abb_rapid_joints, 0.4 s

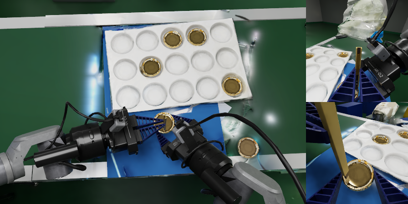R joints -7 -46 48 -112 10 17 -49, 352 -59 65, 68 60 -43, 66 -75 0, 65. L joints -37 52 -71 -96 18 -26 59, 331 -44 164, 28 -96 -7, -95 -28 10, 10. Camera 163 -17 879, 30 -1 -95, 0 -100 1
T_ROB_R: MoveAbsJ [-6.6,-45.8,47.5,-112.3,10.3,16.6,-49.1], vmax, fine, tool0;
T_ROB_R: g_MoveTo 65.1;
T_ROB_L: MoveAbsJ [-36.8,51.8,-70.6,-96.5,18.2,-25.5,59.4], vmax, fine, tool0;
T_ROB_L: g_MoveTo 9.9;

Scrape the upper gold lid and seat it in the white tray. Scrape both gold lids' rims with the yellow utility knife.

T_ROB_R: g_MoveTo 24.0;
T_ROB_L: MoveAbsJ [-37.3,54.0,-71.0,-99.0,18.2,-23.4,59.2], vmax, fine, tool0;
T_ROB_L: g_MoveTo 0.0;
